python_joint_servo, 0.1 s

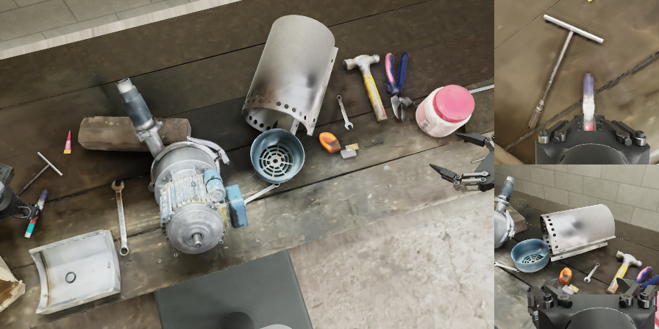R joints 55 -41 -65 96 37 -26 -79, 304 -564 262, 71 40 -59, 51 -86 4, 89. L joints 123 72 -23 -81 -120 22 23, 492 393 13, 4 6 -100, -55 -83 -7, 16. Camera 186 -95 1073, 25 -7 -97, -29 -96 0
right.servo_j([0.962, -0.716, -1.137, 1.672, 0.639, -0.447, -1.379])
right.gripper.move(0.089)
left.servo_j([2.154, 1.261, -0.397, -1.415, -2.091, 0.389, 0.394])
left.gripper.move(0.016)

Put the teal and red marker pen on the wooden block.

left.servo_j([2.110, 1.271, -0.391, -1.434, -2.080, 0.407, 0.418])
left.gripper.move(0.000)
